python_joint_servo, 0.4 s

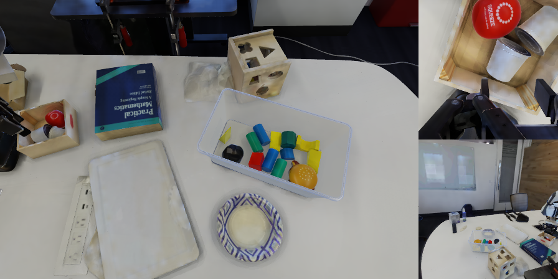R joints -19 53 -9 -100 20 151 5, 561 -297 86, 1 5 -100, 75 66 4, 52. Camera 868 215 598, -45 -2 -89, 0 100 -2
arm.servo_j([-0.340, 0.917, -0.157, -1.743, 0.348, 2.637, 0.088])
arm.gripper.move(0.052)

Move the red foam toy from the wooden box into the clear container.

arm.servo_j([-0.433, 0.836, -0.074, -1.810, 0.247, 2.553, -0.266])
arm.gripper.move(0.058)
